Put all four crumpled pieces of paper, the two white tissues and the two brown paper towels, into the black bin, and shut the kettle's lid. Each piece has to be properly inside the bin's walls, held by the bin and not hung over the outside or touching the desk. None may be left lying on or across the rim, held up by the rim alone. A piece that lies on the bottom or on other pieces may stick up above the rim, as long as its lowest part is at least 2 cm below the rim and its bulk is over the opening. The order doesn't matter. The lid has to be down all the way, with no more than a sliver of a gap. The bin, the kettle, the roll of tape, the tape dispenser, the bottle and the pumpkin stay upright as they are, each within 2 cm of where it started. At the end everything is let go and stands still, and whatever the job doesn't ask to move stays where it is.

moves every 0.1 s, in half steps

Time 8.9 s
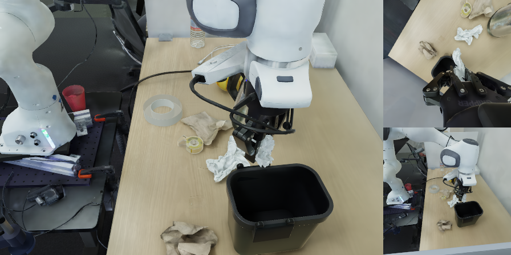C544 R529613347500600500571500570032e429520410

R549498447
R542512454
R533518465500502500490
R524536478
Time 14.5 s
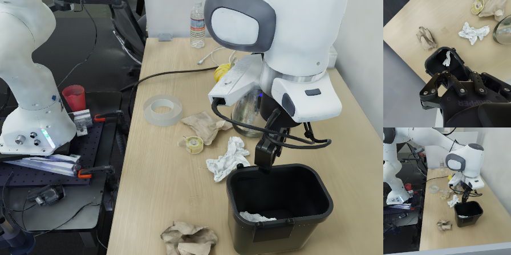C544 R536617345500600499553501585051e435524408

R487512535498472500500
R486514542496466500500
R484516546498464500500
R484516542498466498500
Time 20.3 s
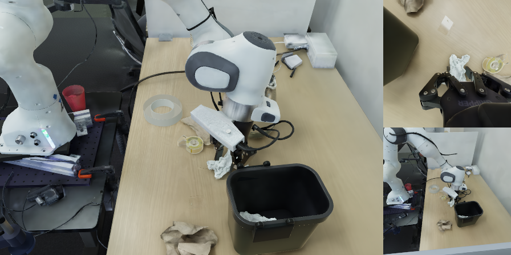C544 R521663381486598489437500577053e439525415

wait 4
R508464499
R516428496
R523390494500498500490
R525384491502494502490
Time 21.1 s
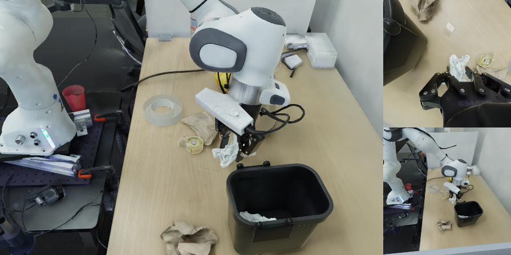C544 R524648380487599489435500576053e434522416

R527390485504490500490
R528390481504486500490
R526390475506480497490
R526392475508474497490
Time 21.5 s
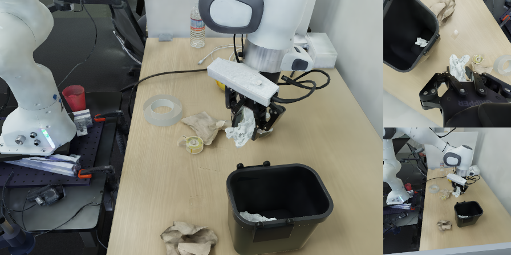C544 R530625376490599491426499567052e428519415

R525412465510472497490
R520428460508474497490
R517450450506476497490
R516460442506478497490
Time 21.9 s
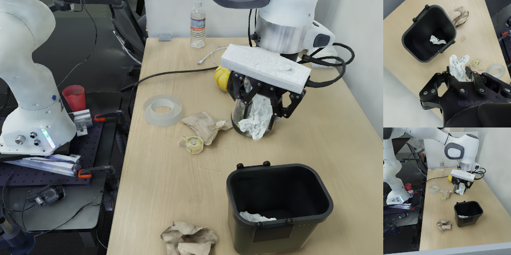C544 R534612367495600495414498552052e428519413

R516464436506480497490
R510476459504490500490
R508482461502490500490
R509486449502486498490
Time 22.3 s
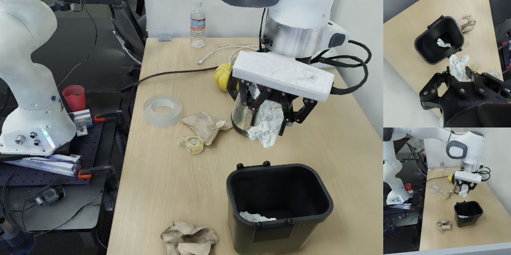C544 R536607357496600496409498542052e431521409

R511482425504486498490
R509486425506488497490
R513490432504488498490
R509494451502490498490
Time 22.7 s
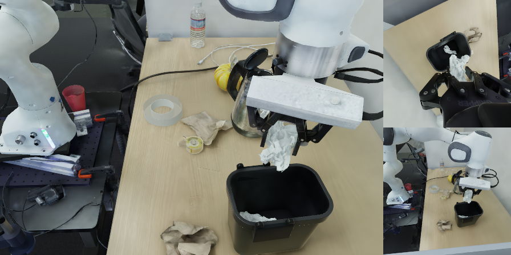C544 R538606343499600499406500534052e435525404

R505504453502492500490
R507514451502490500490
R506534455502492500490
R503548468
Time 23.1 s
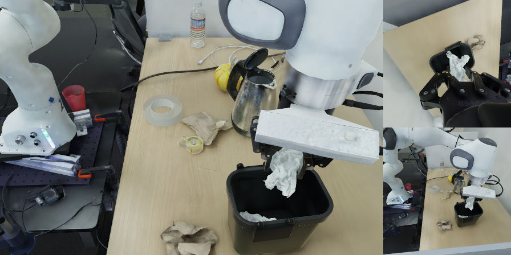C544 R538611334499600500404499528052e439530399

R505554491
R504560498
R500566498
R500566498
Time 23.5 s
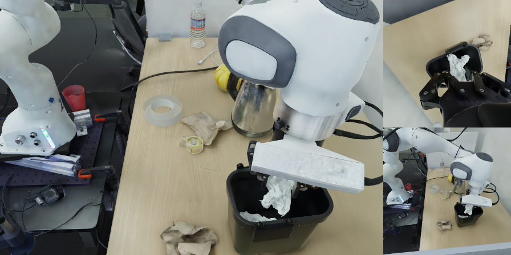C544 R539624333499600500404499528052e441532398

R502562500
R502562500
R502536500
R500532500500498498460
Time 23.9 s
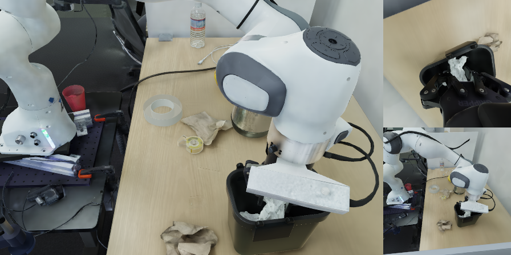C544 R539635333499600500404499528048e444534397

R500530500500498498460
R500542500500500500460
R502528498500500500460
R504514498
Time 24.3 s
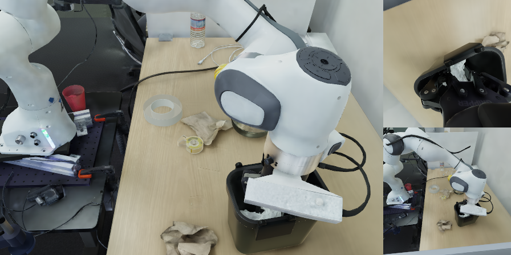C544 R539642333500600500404500527048e445536396

R502510498
R500518500
R502518500
R502512500
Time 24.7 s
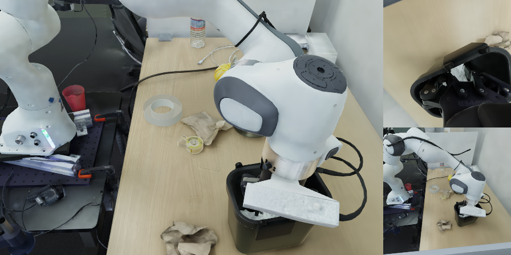C544 R539645333500600500404500527048e446537396

R502510498
R502514498
R502512498
R502506500
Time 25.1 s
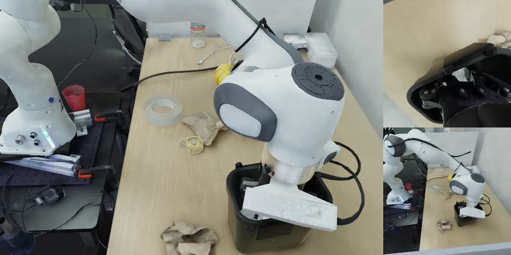C544 R539648333500600500404500527048e446538395

hold
hold
hold
R500496498500502500514
R500496498500502500514
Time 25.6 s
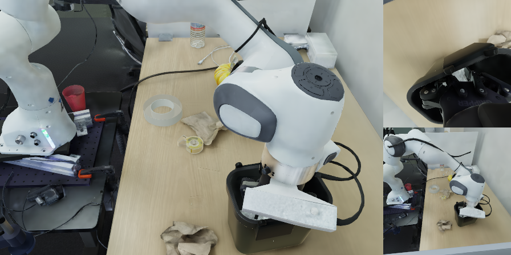C544 R539648333500600500404500528050e446538395

R500494500500500500514
R500494500500500500508
R500462500
R498430500
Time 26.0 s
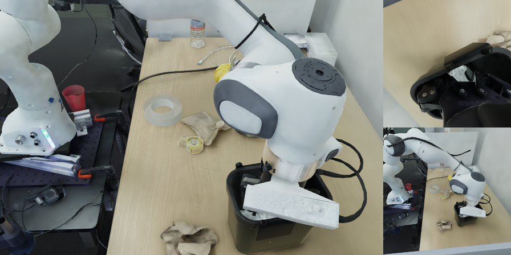C544 R539643333501600500404501528062e445536396

R498396500
R496392498
R496412500
R496428502
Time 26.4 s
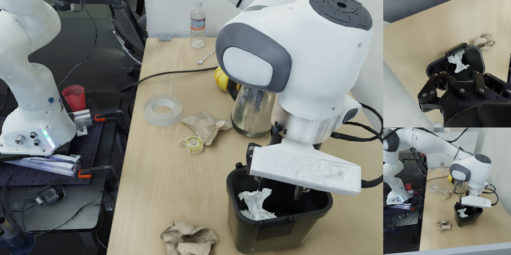C544 R539623333501600500404501528062e440531398

R492448519
R489458531502502500500
R481486554
R476506565504502500500
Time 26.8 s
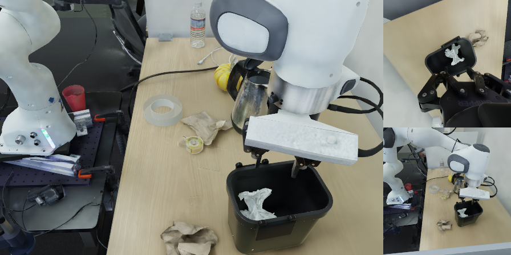C544 R537616341500600502404500528062e436526401

R484514544
R488514539502502498500
R482516546504502498500
R477524569
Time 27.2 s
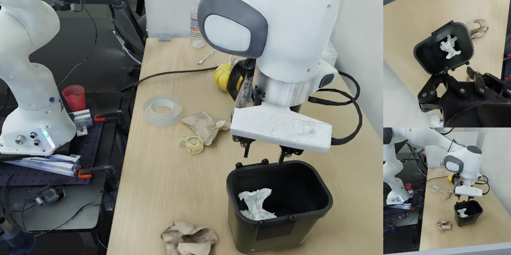C544 R534620350501600504404500529062e432523405

R485514548502502498500
R484514544502502498500
R481520550504502500500
R477524569504502498500
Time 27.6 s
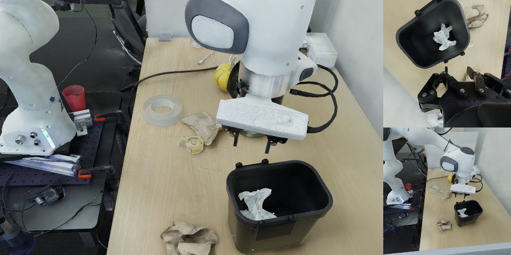C544 R530624363502600507404500529062e427519409

R486514546
R484514540504502498500
R483518550
R479524568504502500500
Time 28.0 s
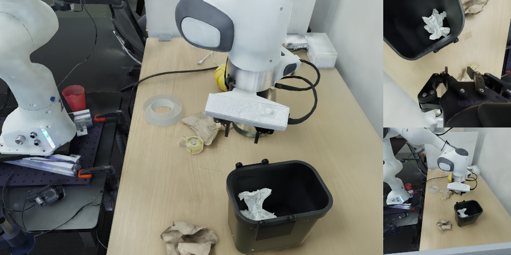C544 R526628373503600509405500530062e423517412

R487514548
R484514542504504498500
R483518548504504498500
R477526569504502498500
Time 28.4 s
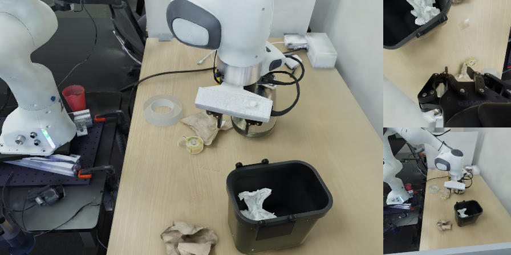C544 R523631382504599511405500531062e420515415

R485516548
R486514542504502498500
R483516548
R480522560504502498500
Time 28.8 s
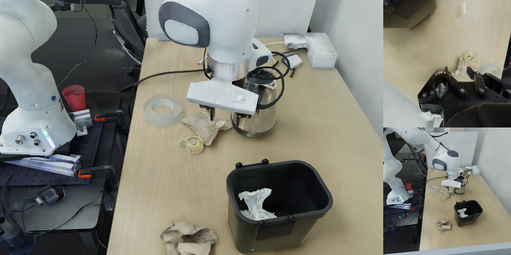C544 R520634393504599514405500532062e417514417

R485516548
R489512531
R491510527502502500500
R493510527
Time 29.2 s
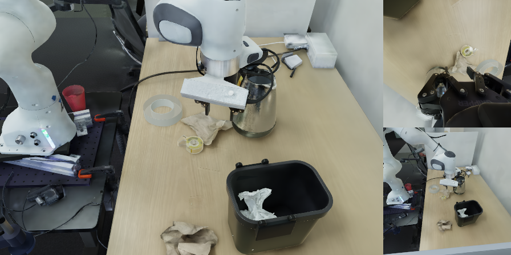C544 R517638402505599515405500533062e414513419

R494506519
R495504515502502500500
R496504517
R495504515
